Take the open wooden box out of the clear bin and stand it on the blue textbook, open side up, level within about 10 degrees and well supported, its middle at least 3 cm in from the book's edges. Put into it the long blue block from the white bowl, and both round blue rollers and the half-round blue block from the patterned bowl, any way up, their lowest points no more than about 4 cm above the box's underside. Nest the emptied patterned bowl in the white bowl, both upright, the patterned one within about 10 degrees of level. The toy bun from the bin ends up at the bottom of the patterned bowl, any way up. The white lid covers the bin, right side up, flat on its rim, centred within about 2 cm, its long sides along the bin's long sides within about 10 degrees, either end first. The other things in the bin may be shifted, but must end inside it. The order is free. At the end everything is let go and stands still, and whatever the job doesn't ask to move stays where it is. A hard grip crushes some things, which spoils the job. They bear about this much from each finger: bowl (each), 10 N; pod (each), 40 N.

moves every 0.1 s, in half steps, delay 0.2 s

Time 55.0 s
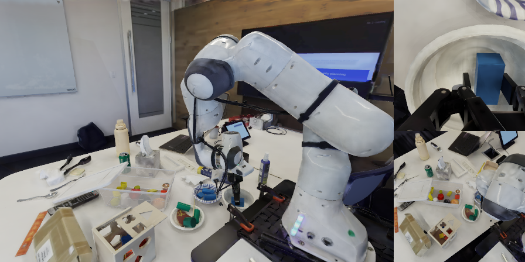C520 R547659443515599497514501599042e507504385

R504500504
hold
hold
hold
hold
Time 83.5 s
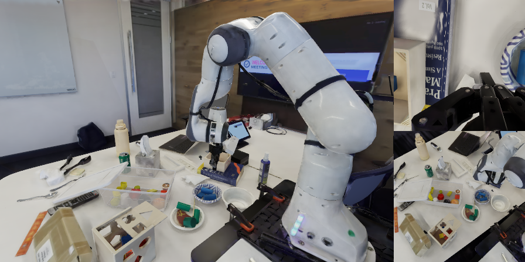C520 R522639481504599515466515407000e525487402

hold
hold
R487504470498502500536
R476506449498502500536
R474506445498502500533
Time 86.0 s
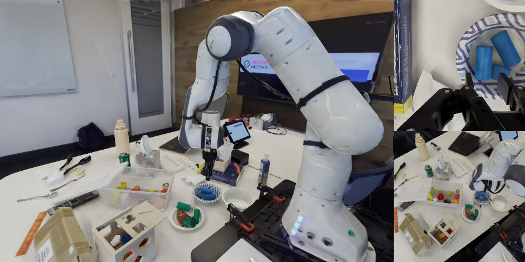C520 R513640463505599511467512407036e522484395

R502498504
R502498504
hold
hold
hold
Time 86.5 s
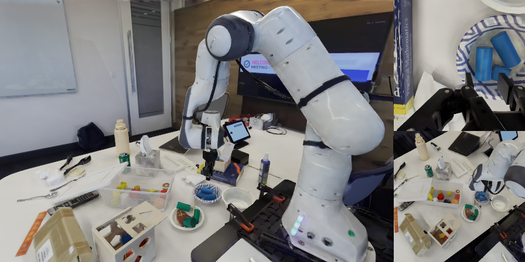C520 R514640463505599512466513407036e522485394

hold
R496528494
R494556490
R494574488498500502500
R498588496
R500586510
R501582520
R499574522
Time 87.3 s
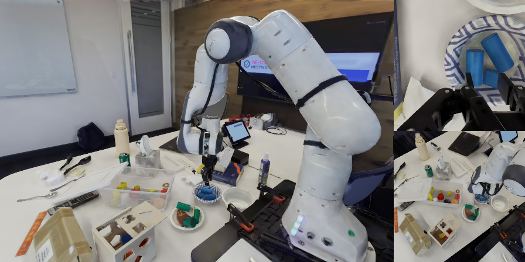C520 R513646459504599511464512407036e521488397

R497566522
R495558518
R495546516
R494542514
R496540514
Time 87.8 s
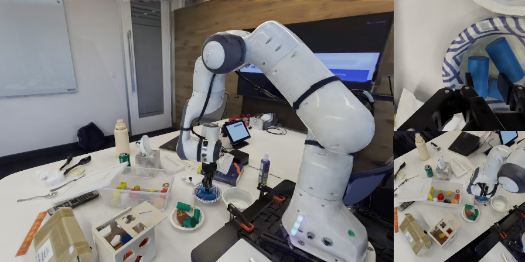C520 R514655461505599511464512407036e520494403

R496542514
R498544514
R500544512
R500538512
R500532510
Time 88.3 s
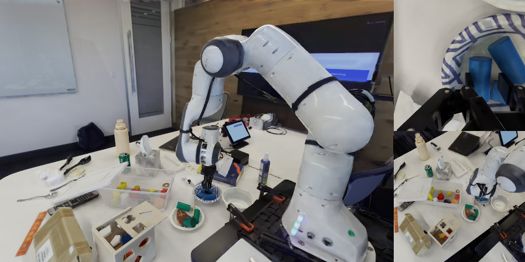C520 R513658461504599511465512407036e520497405

R498528510
R496526510
R498524508
R498524508
R500522508
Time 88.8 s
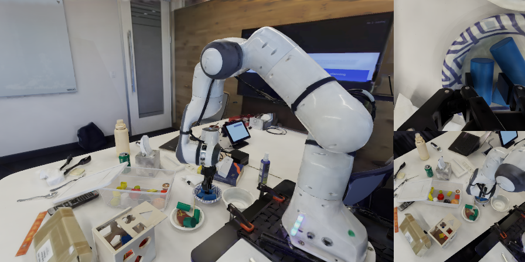C520 R513659462504599511465512407036e520499406

R500518506
R500510504
hold
hold
R498494498
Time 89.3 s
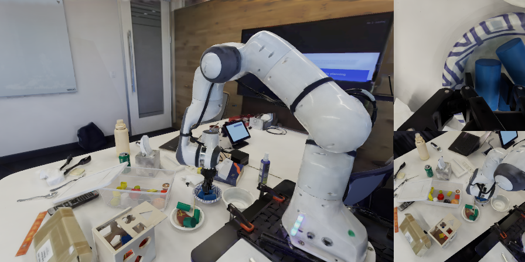C520 R514663463504599511465512407036e520502408

R498494498
R500494498
R500494498
R500494498
R500494498
R500494498
R500494498
R500496498
R500496498
R502496496
R502498496
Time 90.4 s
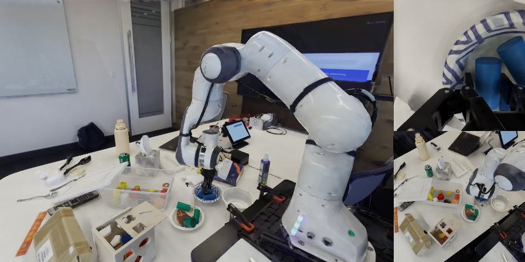C520 R513662463504599511465512407036e520502408

R504498496
R504498496
R504498496
R502498498500500498463
R502500498500500500463
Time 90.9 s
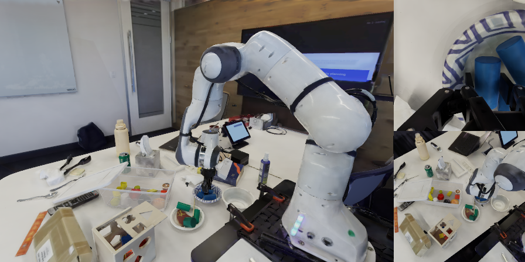C520 R513662463504599511466512407036e520501408

R500500498500500500467
R500502500500502500470
R500500500500502500470
R500500500500502500470
hold
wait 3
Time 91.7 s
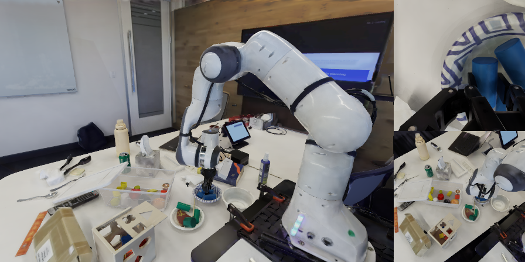C520 R513662463504599511466512407029e519501408

hold
hold
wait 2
R500480498
R502460496
R500434496
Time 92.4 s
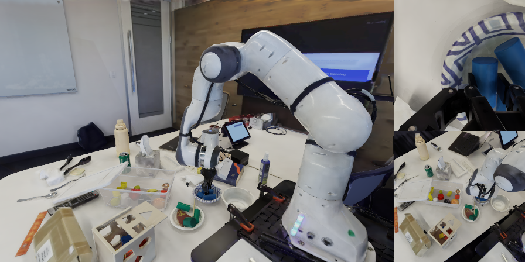C520 R513662463505599511465512407029e519501407

R500414496
R511404530498500500490
R526402561500500498490
R535418579502502498490
R539436585502502498490
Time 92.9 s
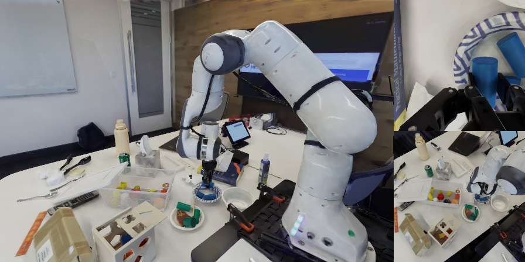C520 R514650466505599513464514408029e520493401

R539452581502502496490
R524470557
R516474562504500498490
R512474570
R515470584506498498490
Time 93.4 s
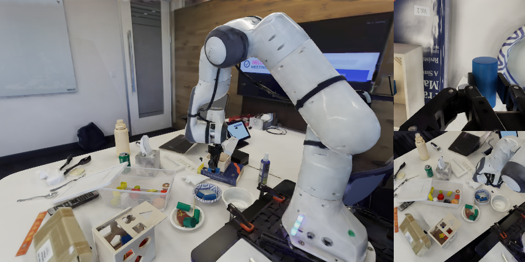C520 R522638480507599515462516409029e523488400

R512476570
R514480578504500498490
R519484583504500496490
R523484597
R521494583
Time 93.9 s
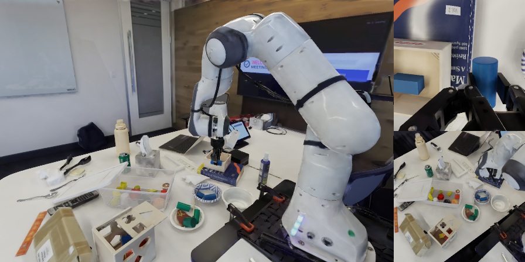C520 R526632490508598518460520410029e524487401

R525502591504498496490
R527508597506500494490
R529512603506498494490
R523514589504498494490
R521520583504498494490
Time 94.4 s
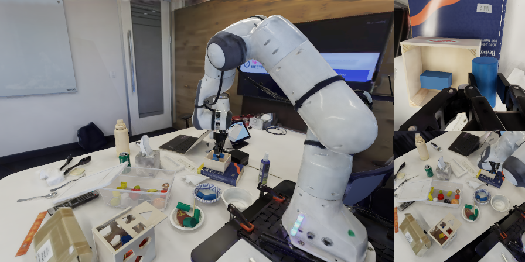C520 R530628503508597521459522412029e526489405

R516524576504498494490
R514526570502496494490
R512528562502496494490
R512526556502496494490
R510524550
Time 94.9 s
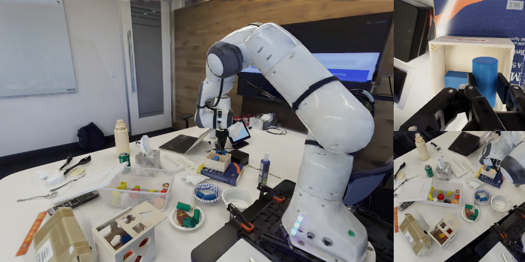C520 R534628513510597523458525413029e526493410

R507522546
R507522544
R507520542500498496490
R509520542
R507520536
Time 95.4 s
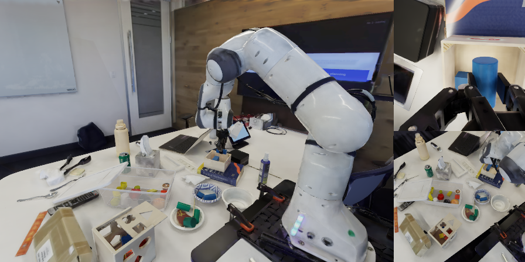C520 R536629518511597524458526413029e526496412

R505520530
R503520524
R503518520
R503518520
R503516518
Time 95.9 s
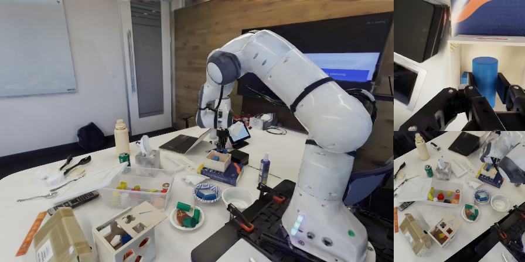C520 R536630521511596524457526414029e526498414

R500514514
R498510506
R496504500
R494500498
R496496496
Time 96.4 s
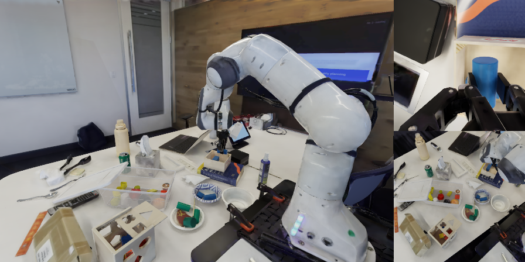C520 R537632524513596524459527413029e526501416

R498496496
R500496496
R500496496
R500496496
R500496496
R500496496
R500496496
R500496496
R500496496
R500496496
R502496496
R502498496
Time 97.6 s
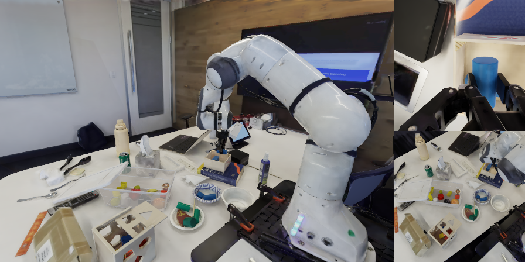C520 R536632524512596524459527413029e526501416

R502500496
hold
hold
hold
hold
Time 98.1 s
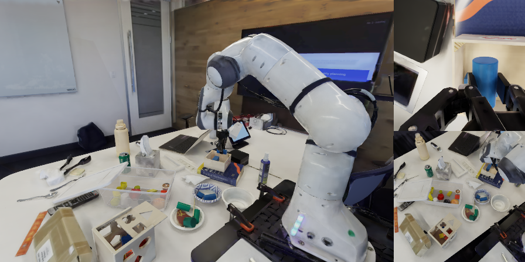C520 R537632523512596523459526413029e527501416

hold
R500520504496500502490
R500542504490500506490
R506558506488500506490
R510566514490498504490
R511554520494496502490
R507554520
R503554518
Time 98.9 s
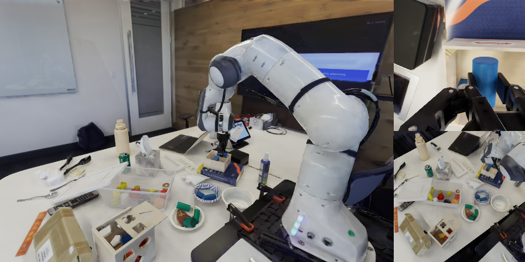C520 R537637522509598519457521412029e529502419

R501552518
R501544518
R503542520
R503540520
R503540520
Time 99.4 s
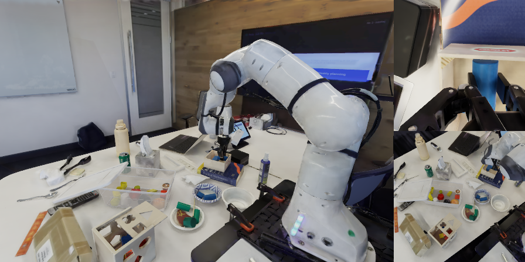C520 R538643522509598517457520412029e530506422

R503540520
R503540520
R503536520
R501532520
R501526520
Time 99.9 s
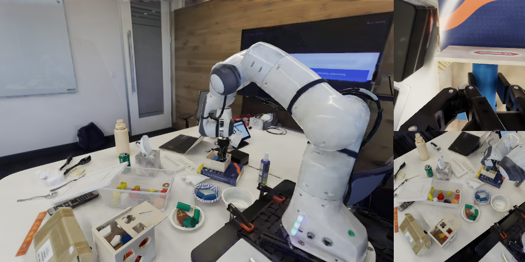C520 R538646522509598517458519411029e530508423

R501524518
R501522518
R503522518
R503520516
R502516512
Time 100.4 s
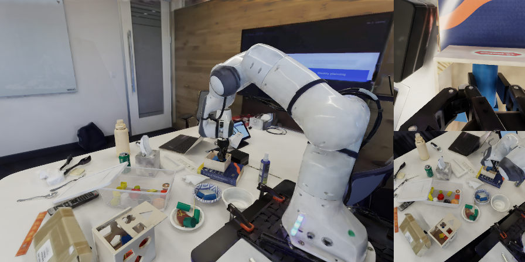C520 R538647522509598517458519411029e530510423

R500508508
R498502504
R498496500
R500494498
R502494496
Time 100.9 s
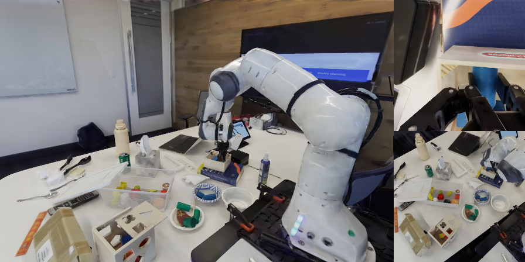C520 R539650524509598519459521411029e530513424

R502494496
R502494496
R502494496
R502494496
R502496496
R500496494
R500496494
R500496494
R500496494
R500496494
R500498494
R500498494
R500500494
R498500496
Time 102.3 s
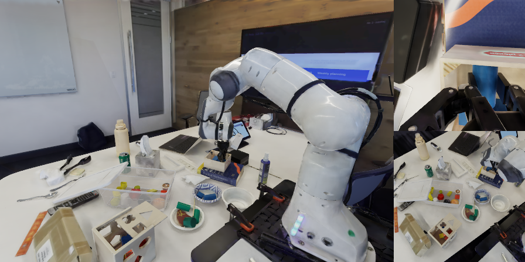C520 R539650525509598519458521411029e530513424

hold
hold
hold
hold
hold
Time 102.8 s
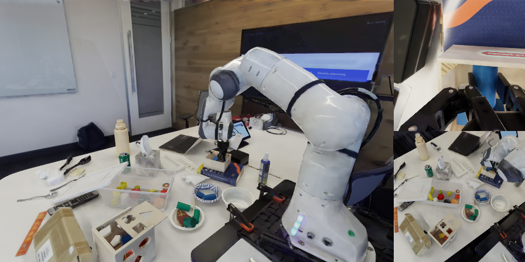C520 R539650524509598519459521411029e530512424

hold
R502502500500502500514
R502502500500502500507
R502500500500502500507
R500500500
hold
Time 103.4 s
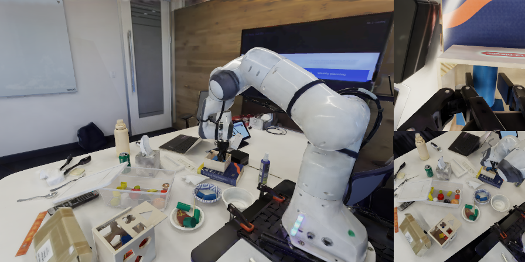C520 R539650524509598518459521411035e530512424

hold
hold
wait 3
R498480496
R496458492
R494424488
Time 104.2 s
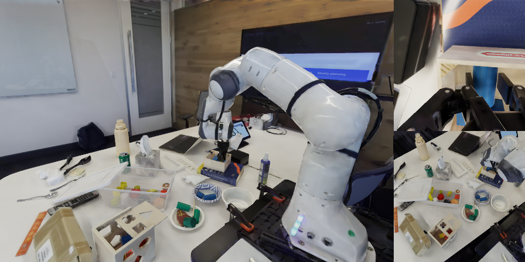C520 R539650524509598518458521412035e530512424

R491398484
R481386459494500502500
R472384433490502504500
R463422411486504506500
R461460397484504507500
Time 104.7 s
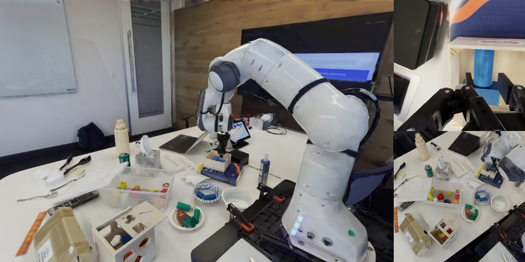C520 R537636523509598518457520412035e528503419

R461490395484504507500
R465510399484504505500
R463516405486506506500
R459518411486506508500
R455516413486506510500
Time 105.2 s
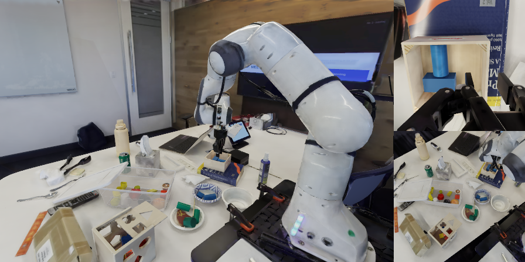C520 R529630505504600508453509412035e528492410

R453514415486506510500
R451512418486508510500
R451512418486508512500
R451512418486508512500
R453512419488508512500
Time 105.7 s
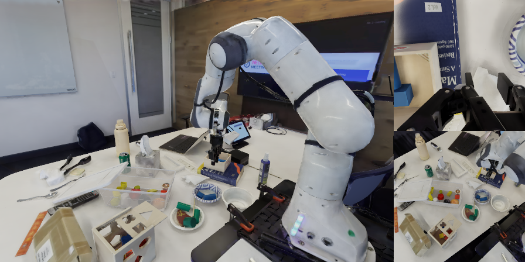C520 R521635488500600497450498413035e527488407

R453512419488508510500
R451512420488508510500
R454512425488508510500
R466506447492506508500
R473504457494506506500
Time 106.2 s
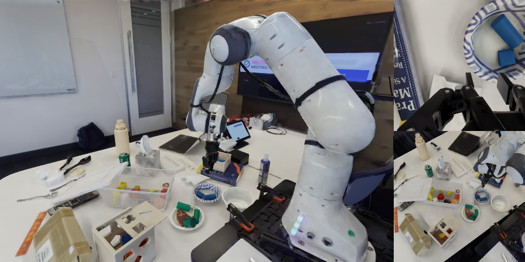C520 R513639471494599488447486417035e527486404

R475502465494506506500
R475502469494504506500
R477502473496504506500
R481502481498504506500
R483500485498504504500
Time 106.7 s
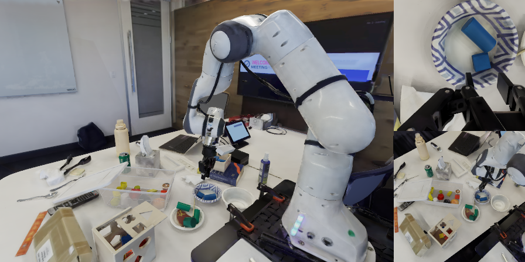C520 R508641462490598482445480419035e527485403

R486500488
R486500490500502504500
R486500490498504504500
R486500492
R490498498
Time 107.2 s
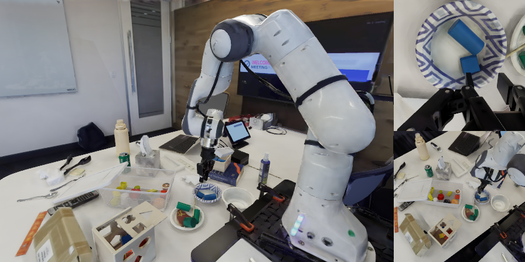C520 R506642457489597480445477420035e527485402

R492496502
R494496506
R494496506
R494496508
R494496508
R494496508
R496498506
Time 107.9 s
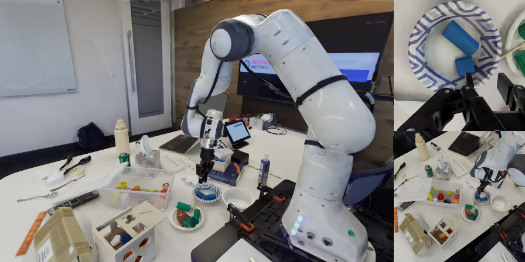C520 R505642456488597479444476421035e527485402

R498500506
R500502506
R502502506
R502502506
R500502506
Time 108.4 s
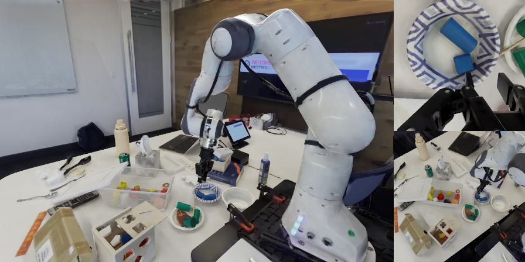C520 R504641456487597479444475421035e527484402

hold
hold
hold
hold
hold
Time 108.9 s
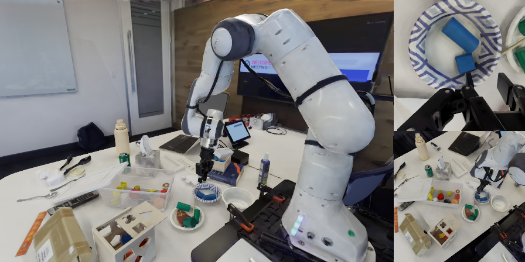C520 R505642456487597480444476421035e527484402

R500516504500490500506
R502530508500480500506
R504550512500468500500
R509568518500460500500
R511580516500462498500
R510584512500468498500
R508568510500478496500
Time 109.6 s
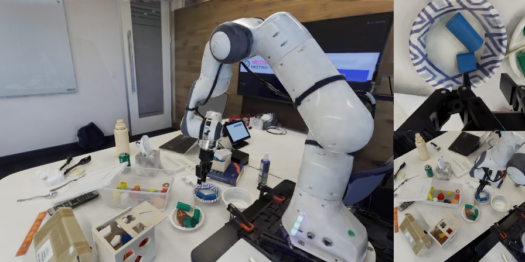C520 R504645457488597479454475415042e526487404

R506560506500484496500
R502554504500488498500
R502550502500490498500
R504540504500492498500
R504538504500494498500
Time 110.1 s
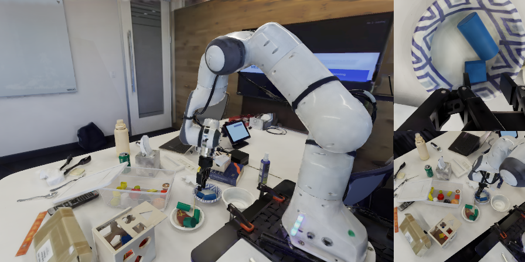C520 R504655457490597477462475411042e524495408

R504536504502494500500
R504536502
R504538500
R504538500
R504536500
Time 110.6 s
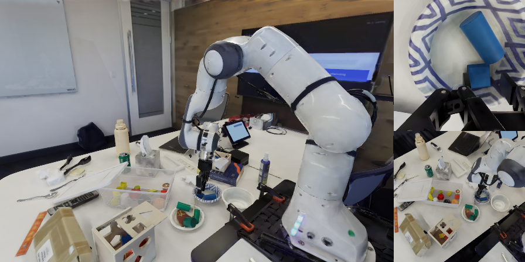C520 R504658457491597477463476411042e523498410

R504530502
R504524504
R504520504
R504518504
R504516504
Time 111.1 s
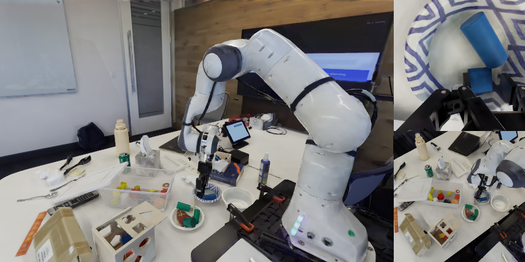C520 R504661456491597477463476410042e522500410

R504512502
R502508502
hold
hold
R500498500500500500460
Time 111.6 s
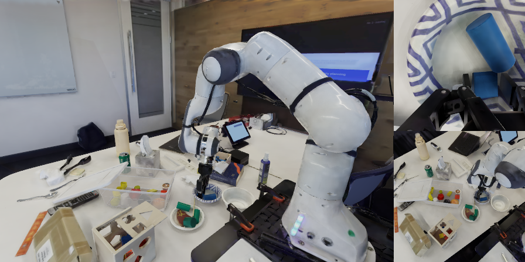C520 R505663456491597477464476410042e522502411

R500498500500500500460
R500498498500500498461
R500498498498500498468
R500498498498500498468
R502498498498500498468
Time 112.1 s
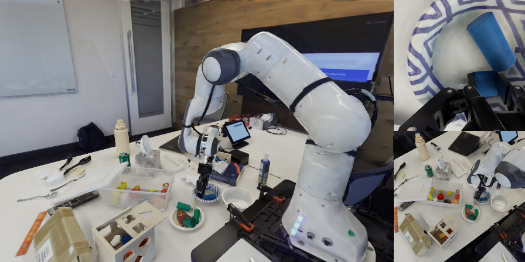C520 R504663457491597478464476410032e522502411

hold
hold
hold
hold
hold
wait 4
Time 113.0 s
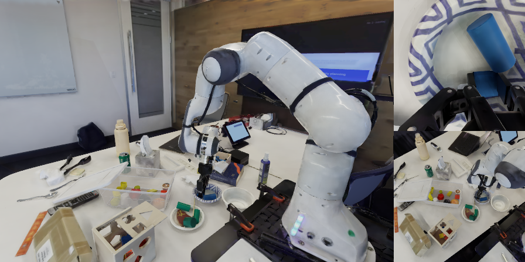C520 R505663457492597477464475410031e522502411

hold
hold
R500480504
R500458504
R500430504
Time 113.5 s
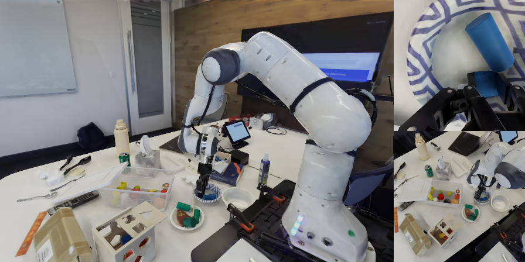C520 R505663456492597477464475410031e521501410

R498404500
R504386510500514504490
R513378520500526504490
R521398531498540504490
R527420539498546506490
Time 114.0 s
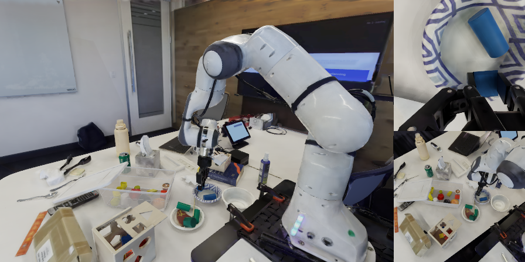C520 R504653461492597478462477411031e523496408

R529446545496552506490
R528466547496554506490
R524474551498556506490
R518478557498556508490
R512476564500556508490
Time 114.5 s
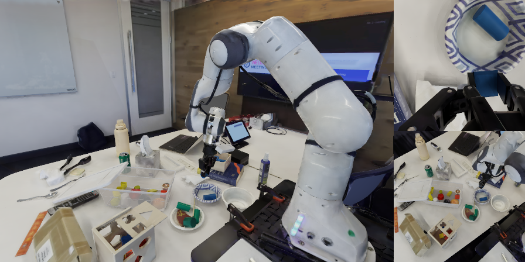C520 R509642471487597481438477425031e528489408

R510478568500556510490
R510480572500556510490
R512484572498558508490
R514486574498558508490
R514490574498556508490
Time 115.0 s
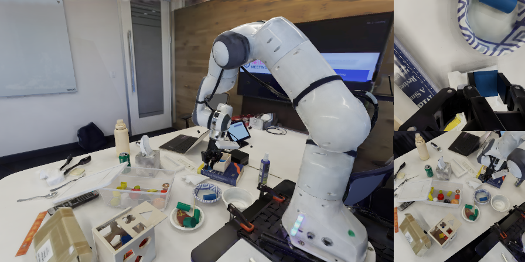C520 R513638483480597487416476451031e530489411

R516492576500556508490
R516494576500556506490
R516494576500556506490
R516494578500556506490
R518494577500556506490
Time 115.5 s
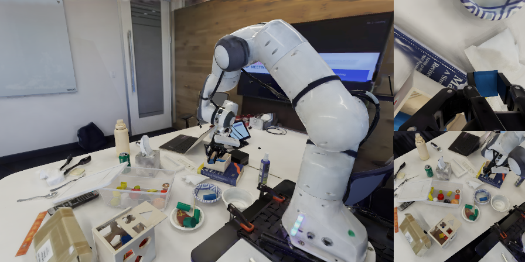C520 R517635495475597495405474482031e532490414

R521496579502556506490
R514500560502542504490
R514500556502538504490
R512502552502536504490
R512500552502536504490
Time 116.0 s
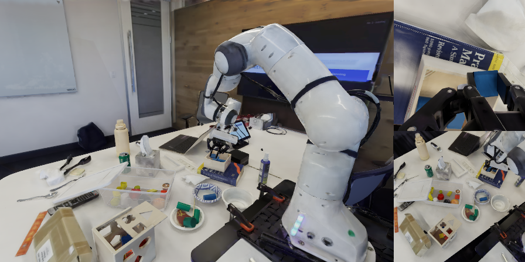C520 R521632507473596502404473512031e533493417

R509502542504526504490
R511504538504524504490
R511504536504522504490
R511504536504522502490
R511502536504520502490
